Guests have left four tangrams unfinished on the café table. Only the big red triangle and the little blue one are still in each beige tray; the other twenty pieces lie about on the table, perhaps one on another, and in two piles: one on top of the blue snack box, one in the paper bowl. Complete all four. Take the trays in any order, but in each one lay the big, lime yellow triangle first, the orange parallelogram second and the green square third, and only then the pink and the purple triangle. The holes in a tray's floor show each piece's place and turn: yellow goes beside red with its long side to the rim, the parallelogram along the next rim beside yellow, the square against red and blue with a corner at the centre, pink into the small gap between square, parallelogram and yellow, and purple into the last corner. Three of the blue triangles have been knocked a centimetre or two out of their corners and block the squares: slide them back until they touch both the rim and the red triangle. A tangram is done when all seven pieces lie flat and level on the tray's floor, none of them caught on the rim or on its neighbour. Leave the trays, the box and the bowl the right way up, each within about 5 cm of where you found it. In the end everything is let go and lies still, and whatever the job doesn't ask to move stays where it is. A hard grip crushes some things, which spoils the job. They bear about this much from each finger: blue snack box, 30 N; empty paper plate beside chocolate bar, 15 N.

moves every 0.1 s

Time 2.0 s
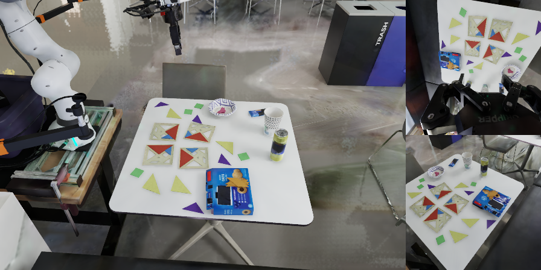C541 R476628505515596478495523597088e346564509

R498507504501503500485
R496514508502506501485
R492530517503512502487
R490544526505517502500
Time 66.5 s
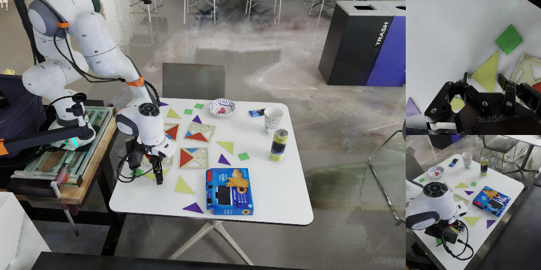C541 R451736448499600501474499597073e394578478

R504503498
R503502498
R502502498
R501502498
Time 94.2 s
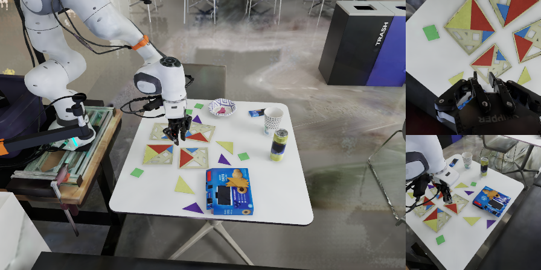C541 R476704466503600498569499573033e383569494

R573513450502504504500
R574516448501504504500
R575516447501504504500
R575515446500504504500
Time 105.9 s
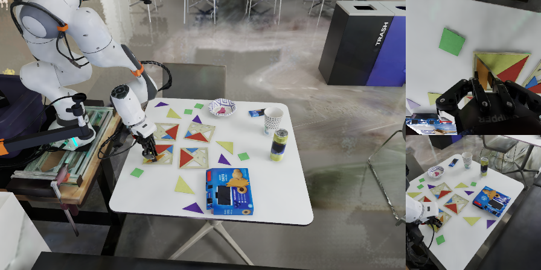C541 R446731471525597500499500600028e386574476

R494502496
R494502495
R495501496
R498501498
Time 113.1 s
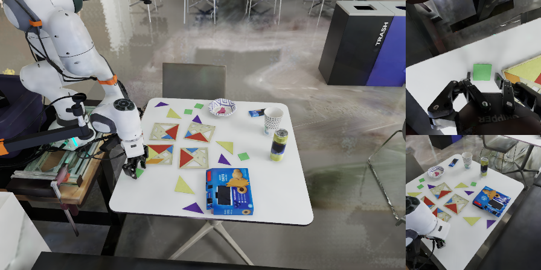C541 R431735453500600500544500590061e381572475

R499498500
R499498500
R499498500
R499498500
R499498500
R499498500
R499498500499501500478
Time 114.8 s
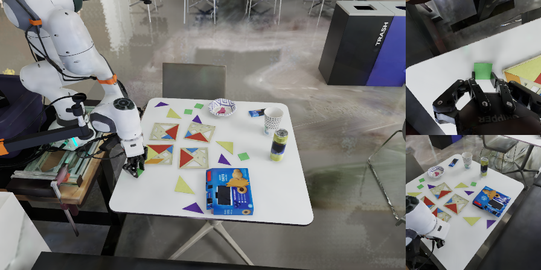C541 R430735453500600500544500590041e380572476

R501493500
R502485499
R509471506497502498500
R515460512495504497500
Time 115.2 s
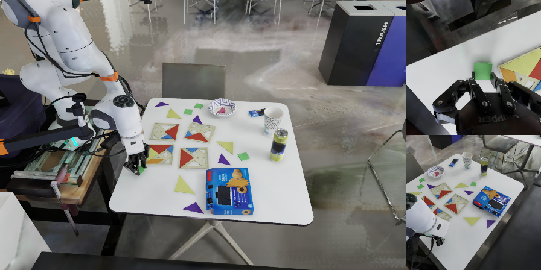C541 R434731455503600500548498588041e378570479

R527464528491510493500
R537472540487514490500
R545484550486518487500
R556493559486522482500
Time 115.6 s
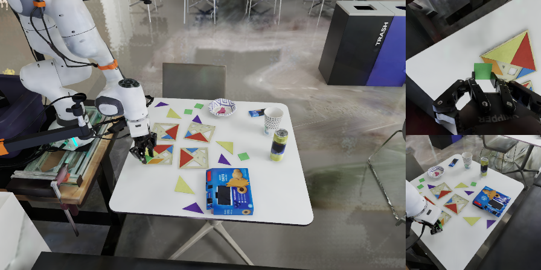C541 R441723463508599490555504583041e376567490

R558508558488522480500e535514488
R560520556489522479500e548521481
R555526546491519481500e552524476
R548533536493516483500e555527471
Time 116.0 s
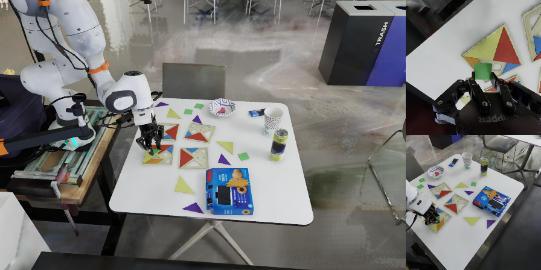C541 R448723473515597483564504577041e379567491

R540533525494513486500e551526471
R534531515495510489500e546524474
R529527507496507491500e539521478
R525522501498505494500e531518482
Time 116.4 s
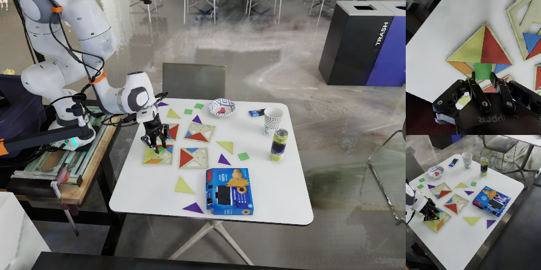C541 R453727479521595477570501571041e385570487

R519516497499502496500
R514511495
R510508494
R509506494
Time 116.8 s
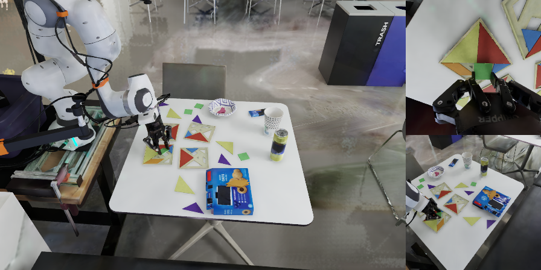C541 R455729479523594477571500570041e389572485

R508506495
R507506497
R505505499
R503504500
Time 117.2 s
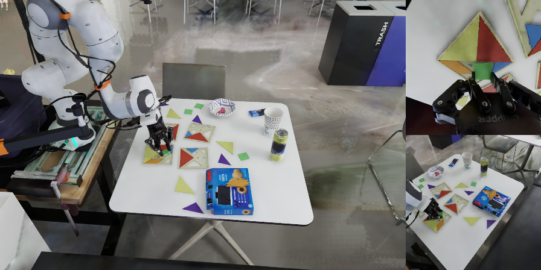C541 R457731478524594476571500570041e390573484

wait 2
R499498499
R499498499
R499498500
R499498500
R499498500
R499498500
R499498500
R499498500
R499498499
R500499499
hold
R500500500
R500501501
R500501503
R500501504
R500501506
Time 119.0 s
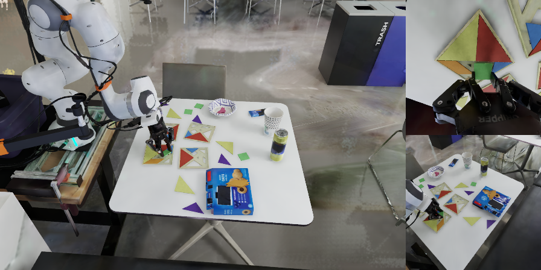C541 R457731478524594476571500571041e391574484

R500501506
R499501506
R499501505
R499501504
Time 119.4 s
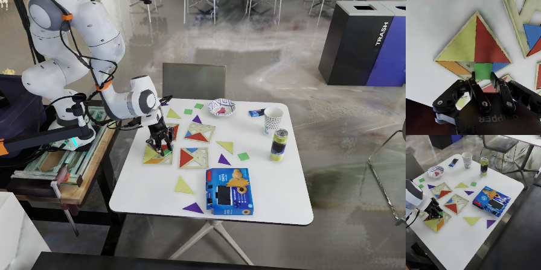C541 R458731479524594476571500571041e391574484

R498501503
R498501503
R498501502
R498501502
hold
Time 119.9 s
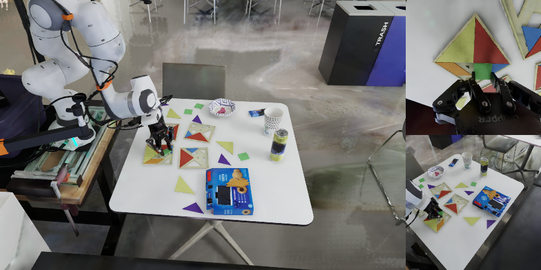C541 R457731480524594476571500571041e391574484

hold
hold
hold
R500500499500500500507
R500500499500500500507
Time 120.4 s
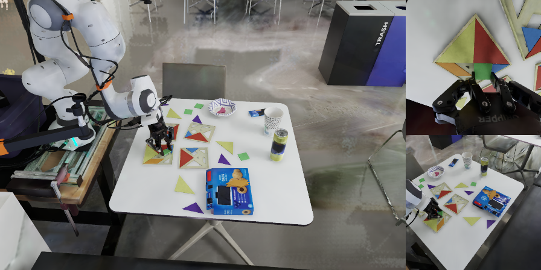C541 R457731480524594476571500571045e391574484

R500500499500500500507
hold
hold
hold
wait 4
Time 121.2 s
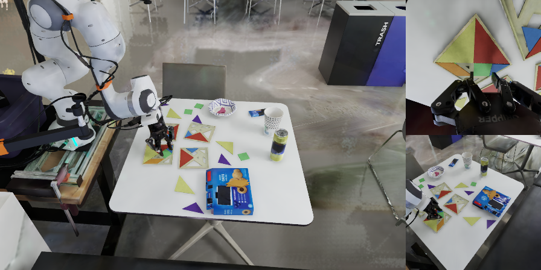C541 R457731480524594476571500571048e391574484

R502494497500500501525
R504487495501501501525
R510483479504502503523
R514479465506503504514
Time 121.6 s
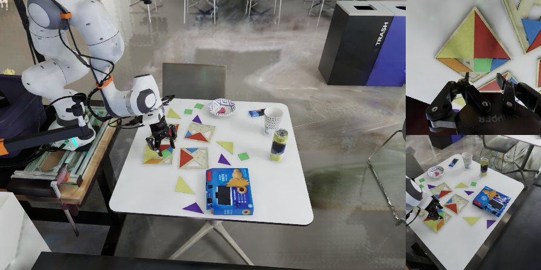C541 R459729477521595476573501568070e390573484

R516483454509504505506
R513488459508503504500
R517493454510503504500
R524497449511504505500
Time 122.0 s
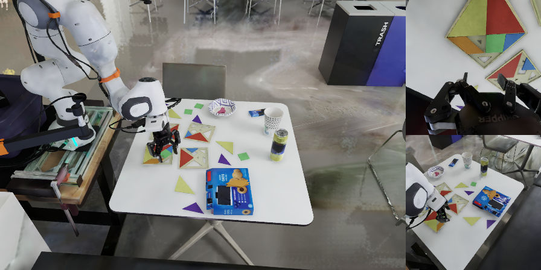C541 R462725462514597482577501563074e386573481

R532499439513506507500
R536507433514506508500
R539514432515507509500
R537528445514505507500
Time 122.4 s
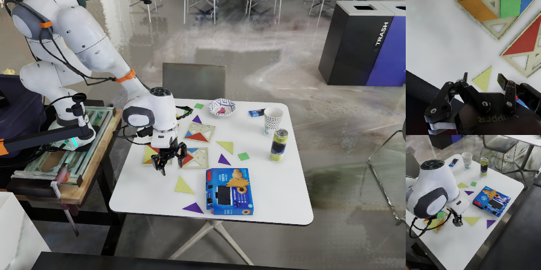C541 R467723441504599490582503557074e386577470

R534539458513504505500
R527541478510502503500
R519538491507501501500e523534472
R513527497505499501500
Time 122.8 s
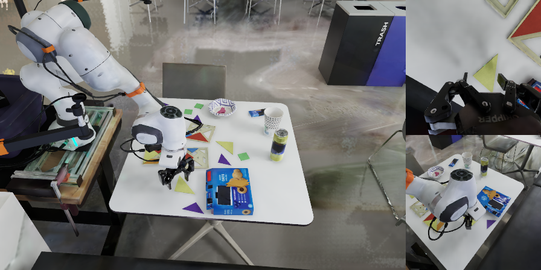C541 R472732434500600498584501554074e390586459

R510516498502498501500
R510507497
R509504496
R507504496
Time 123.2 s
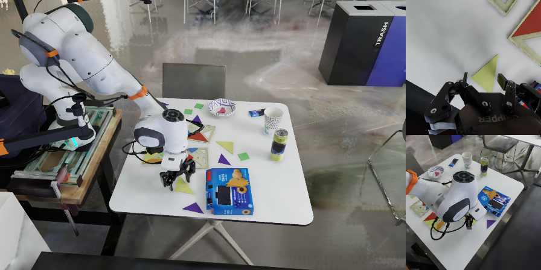C541 R474734434500600499584501555074e392588458

R506505496
R505505497
R504504499
R502503500
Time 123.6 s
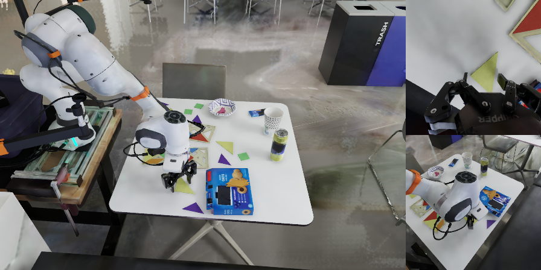C541 R475735433500600499583501555074e393589458

hold
hold
hold
hold
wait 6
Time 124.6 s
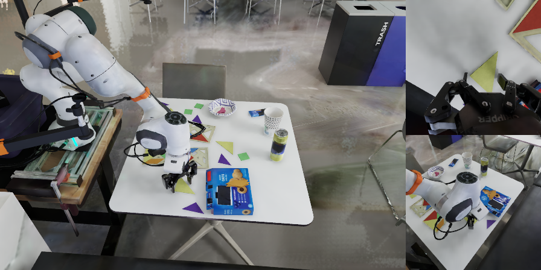C541 R475735433500600500583501555074e394590457

R499499500500500500482
R499499500500500500482
R499499500500500500484
R499499500500500500494
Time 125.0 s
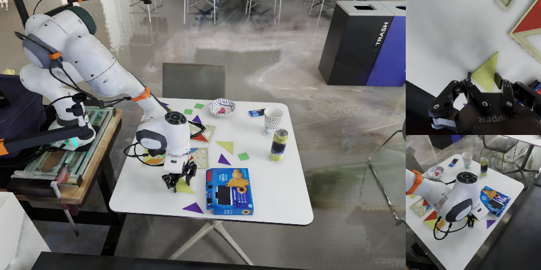C541 R475735433500600500583501555058e394590457

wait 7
R500492500
R501484501
R506473515501504499500
R510465530502508499500
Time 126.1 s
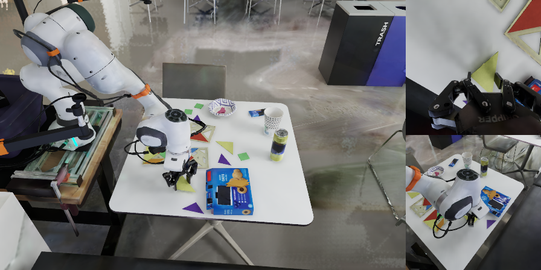C541 R477731434500600501584500554058e393588459

R514467552503514499500
R515472567503519500500
R516483577503522501500
R517491580503524501500
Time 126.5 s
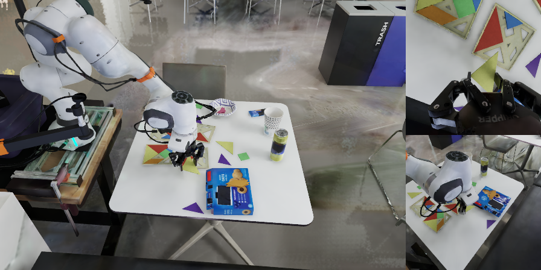C541 R483723454501600505592497539058e393583466

R519496580503525501500
R520498578503525500500
R521499577503526500500e518497530
R523499576504526499500e518498530
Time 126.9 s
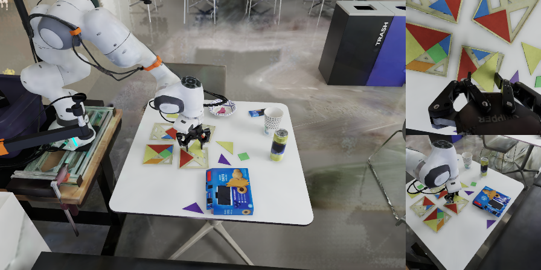C541 R489723479500600510599498516058e398582474

R523499576504526499500
R524500574503526500500
R525504572503526500500
R528508571503526500500
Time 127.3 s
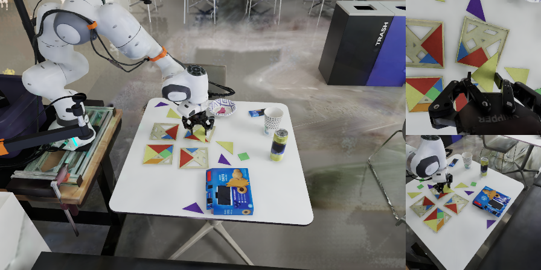C541 R494722503501599513600500492058e404582483

R528517561503523500500
R527526553504520500500
R522531532503515499500
R518532516503510499500
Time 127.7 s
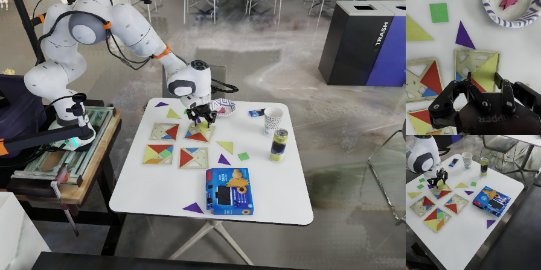C541 R497726519503599515597501476058e409585488

R515525504502506499500
R514517500501503498500
R513510500
R512507501
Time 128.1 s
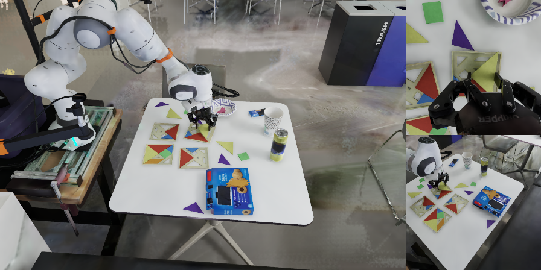C541 R498730519502599517596502474058e412588488

R511506502
R511506502
R509507502
R506506501
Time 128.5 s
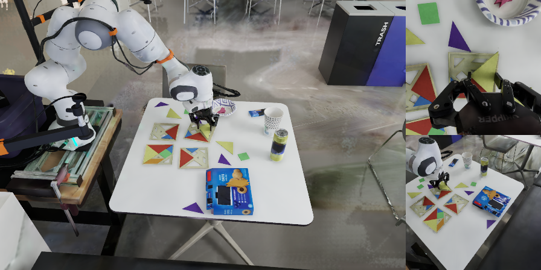C541 R500730519504599517596500473058e413589488

R503504500
R501502499
R500500499
hold
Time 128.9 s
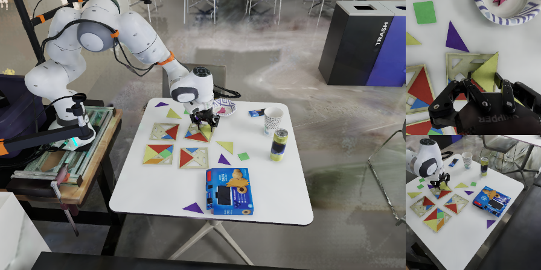C541 R501732519505599516596500473058e414590487

R499498500
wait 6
R499499500
R499501499
R499501498
R499502498
R499502495
R500502493
R500502491
R501502490
R501502490
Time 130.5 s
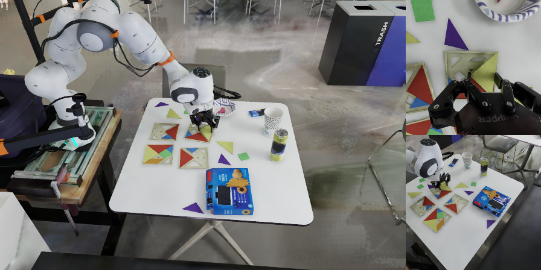C541 R501732518505599516596500472058e414590487

R501502491
R501501493
R501501495
R501501496
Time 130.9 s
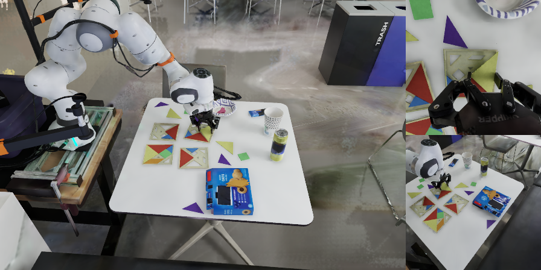C541 R501732517505599516596500471058e414590487

R501501496
R501501496
R501501497
R500501498
hold
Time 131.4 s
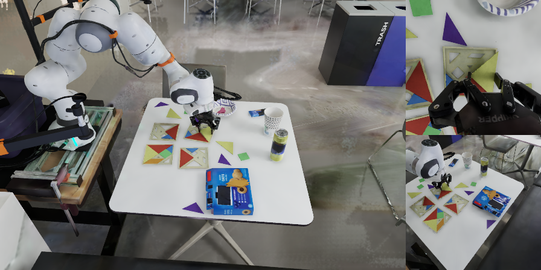C541 R502732515505599516596499472058e414590486

R500501502
R500501502
R500501502
R500501502
R500501502
hold
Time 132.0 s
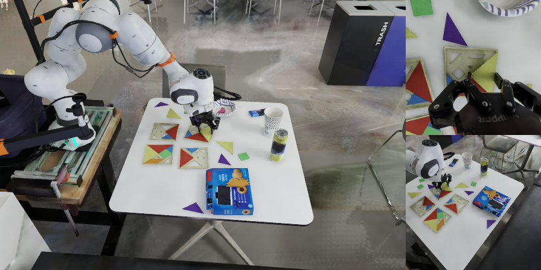C541 R501732516505599516596500473058e414590486

hold
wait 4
R500500500500500501507
R499500500500500501507
R499500500500500501507
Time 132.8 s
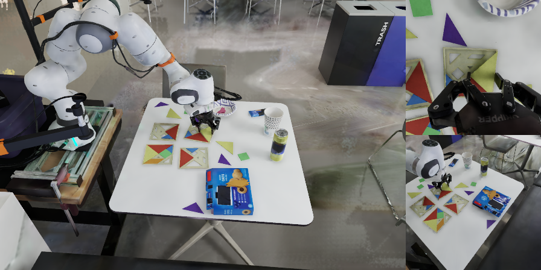C541 R502732516505599516596500473063e414590486

R499500500500500500505
hold
hold
hold
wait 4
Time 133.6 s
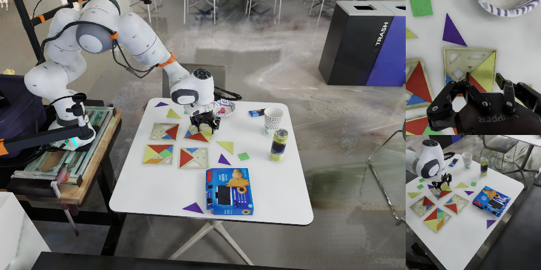C541 R502732516505599516596500473065e414590486

R500493500500500500471
R501486500500500500471
R505470507499501500474
R507455512498501501483
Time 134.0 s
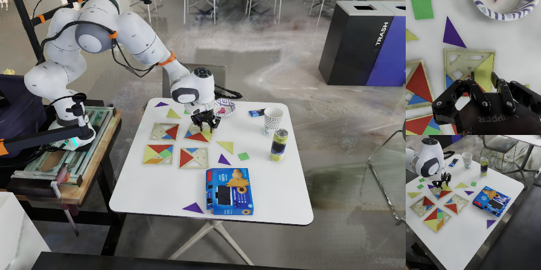C541 R503729517505598517596500473041e413590486

R516452530496503502492
R522454546494506503500
R529469560492508503500
R533483567491508503500
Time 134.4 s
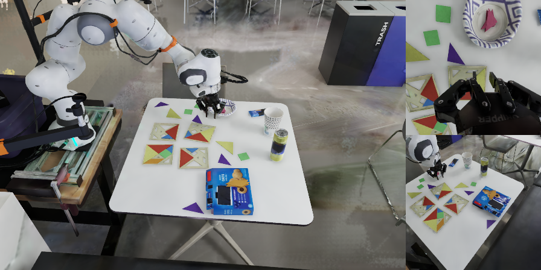C541 R509717531503599513595501470037e413587494

R538494566490508503500
R542502563490509503500
R543507554491509502500
R542509547492508502500
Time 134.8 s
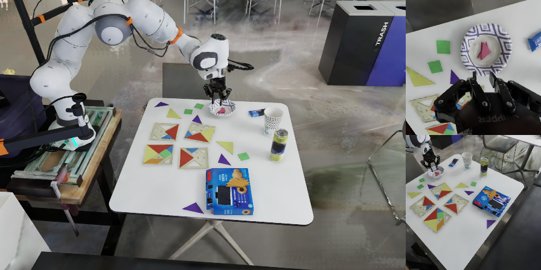C541 R517715551500600505593502464037e419593506

R535509533494507501500
R529507522495505500500e518530528
R521506510496503499500e511520520
R515503503497502499500
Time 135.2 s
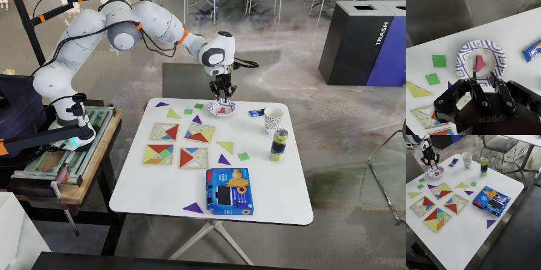C541 R523717558499600501592501462037e424600512

R509501501
R506500500
R505500501
R504500502
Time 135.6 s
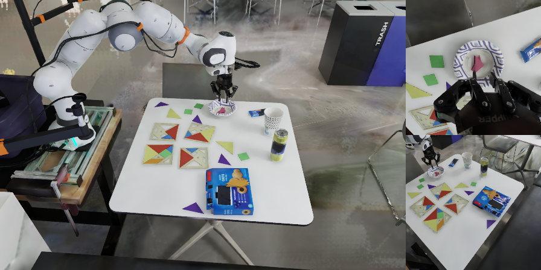C541 R524717558500600501592500461037e425601513

R503500502
R502501502
hold
hold
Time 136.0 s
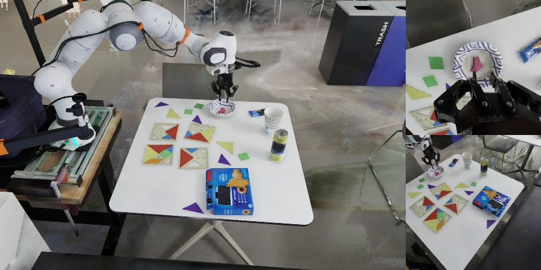C541 R525717559500600500592500460037e425602514

hold
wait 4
R499504500
R499510500500499500500
R499515501
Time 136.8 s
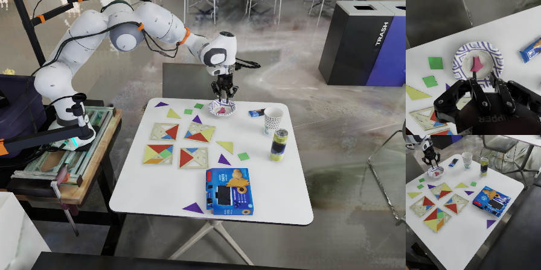C541 R525718559499600500592501460037e425603514

R500518501500498500500
R501519501
R503519501500497498500
R505518501500496498500
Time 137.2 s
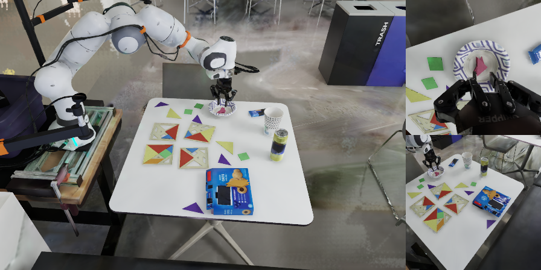C541 R523723559497600500592503460037e427605514

R506518501500496497500
R507518500500496497500
R508519500500496497500
R508517500499496497500
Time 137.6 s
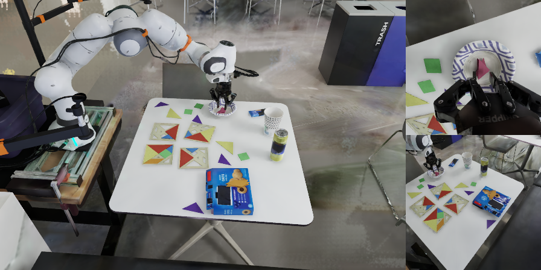C541 R523728559496600500592503461037e428608514

R508515500499497496500
R508511500499497496500
R507507500499497496500
R507504500499497497500
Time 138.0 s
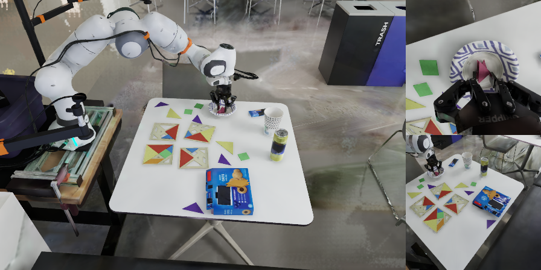C541 R523731559497600500592503461037e429609515

R507502500499497497500
R507502499499497497500
R506502499499497497500
R505502499499497497500
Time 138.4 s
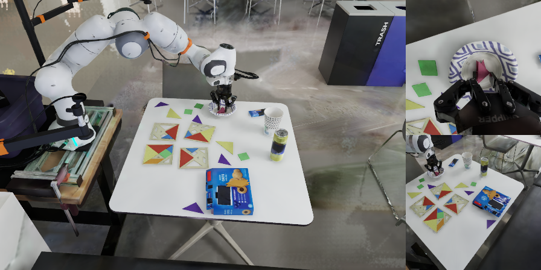C541 R524731559498600500592502462037e429610515

R505502500500498497500
R503502500
hold
hold
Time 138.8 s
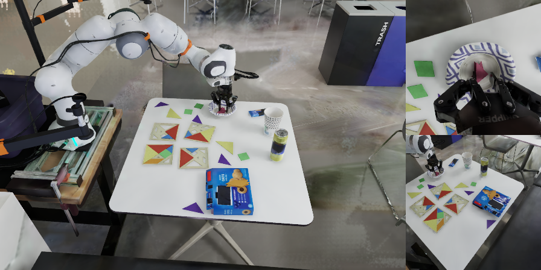C541 R525732559500600500593500463037e429610515

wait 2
R498500499
R498500499
R498500499
R498500499
R498499499
R498499499
R498499499
R498499499500500501489
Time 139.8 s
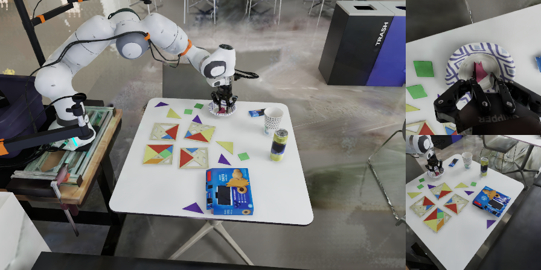C541 R525732559500600500593500463036e429610515

R498499499500500501489
R498499499500500501492
R497500499
R498500499
